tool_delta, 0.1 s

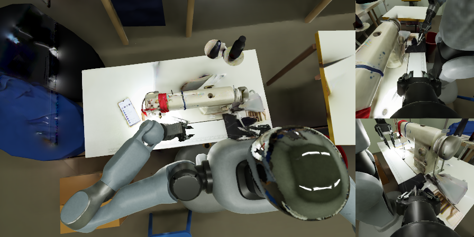R 368 1089 145, -65 70 30, 42 0 91, 15. L 67 1021 123, 61 79 10, 16 1 -99, 30. Camera 1136, -1 98 18, 100 1 0

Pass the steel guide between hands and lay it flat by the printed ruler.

R498498502500500499507 L500500500500500500499
